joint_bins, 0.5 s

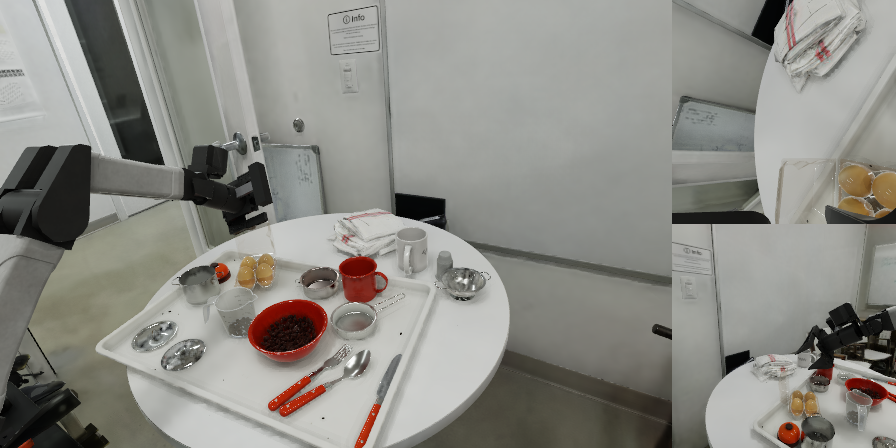R joints 12 137 110 -7 8 68, 637 159 205, 84 5 -55, -46 -48 -75, 74. Camera 46 -511 560, 74 51 -43, 52 -85 -12

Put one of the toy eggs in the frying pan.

135 133 140 98 136 72 213
